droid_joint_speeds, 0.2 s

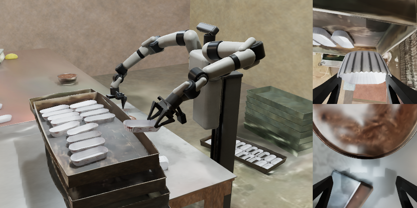R joints -64 58 -90 -52 9 -26 -50, 390 -442 111, -2 14 -99, 99 11 0, 86. L joints -54 103 -50 -112 -75 -25 -4, 445 446 378, 75 3 -66, -13 99 -10, 59. Camera 858 1644 914, -31 -89 -34, -94 33 0

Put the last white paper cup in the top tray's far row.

[0.00, 0.00, 0.00, 0.00, 0.00, 0.00, 0.00, 0.03, 0.11, -0.65, 0.48, 0.50, -0.06, -0.53, -0.28, 0.35]
